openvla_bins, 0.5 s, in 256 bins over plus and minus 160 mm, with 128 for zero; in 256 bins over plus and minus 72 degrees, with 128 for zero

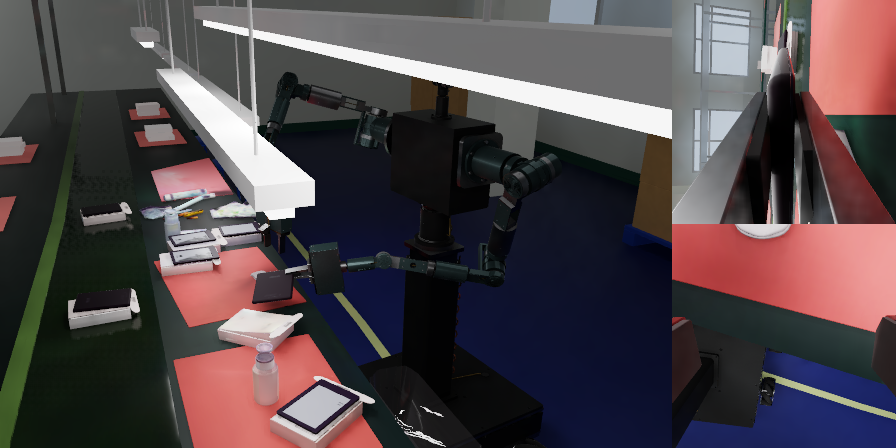R -212 76 2119, 0 94 34, -64 -26 72, 78. L -137 149 1838, -99 14 5, 14 88 45, 8. Base. Camera 883, 0 -94 -34

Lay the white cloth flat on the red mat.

128 128 128 128 128 128 249 89 145 62 132 111 114 0 128 128 128
